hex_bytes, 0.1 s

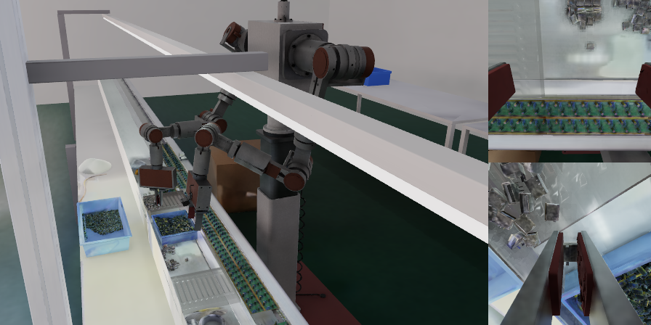R -362 815 1736, 0 100 -1, 99 0 -17, 8. L -170 712 1370, -14 99 -5, -34 -1 94, 84. Base. Camera 886, 0 34 94, 100 0 0

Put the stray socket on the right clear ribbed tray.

8F984A80D800800800FFF800800800800800800000800800800
